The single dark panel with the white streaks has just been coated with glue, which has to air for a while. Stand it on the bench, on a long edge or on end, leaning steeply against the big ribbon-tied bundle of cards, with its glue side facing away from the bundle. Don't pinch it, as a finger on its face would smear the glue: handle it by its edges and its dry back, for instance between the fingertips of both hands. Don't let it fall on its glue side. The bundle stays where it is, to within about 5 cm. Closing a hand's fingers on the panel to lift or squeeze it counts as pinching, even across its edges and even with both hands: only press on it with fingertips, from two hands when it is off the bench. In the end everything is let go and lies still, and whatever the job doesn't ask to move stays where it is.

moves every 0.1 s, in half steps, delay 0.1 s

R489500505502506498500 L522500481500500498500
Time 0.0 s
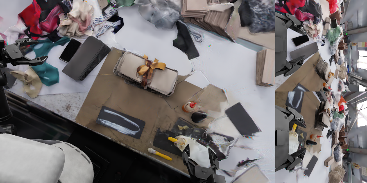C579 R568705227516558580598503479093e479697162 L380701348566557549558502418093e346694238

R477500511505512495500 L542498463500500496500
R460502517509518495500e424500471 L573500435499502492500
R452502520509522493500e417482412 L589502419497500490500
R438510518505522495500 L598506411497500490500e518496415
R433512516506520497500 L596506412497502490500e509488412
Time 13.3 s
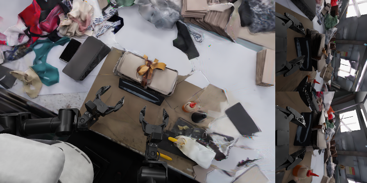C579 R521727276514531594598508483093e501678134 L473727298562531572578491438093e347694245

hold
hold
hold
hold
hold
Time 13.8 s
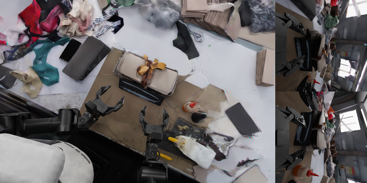C579 R521727276514531594598508483093e501678134 L472727298562531573578491438093e347694245

hold
hold
hold
hold
hold
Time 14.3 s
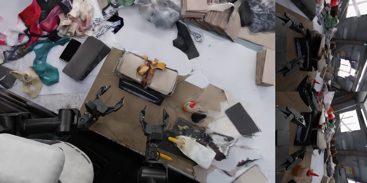C579 R521727276514531594598507483093e501678134 L472727298562531573578491438093e347694245

done
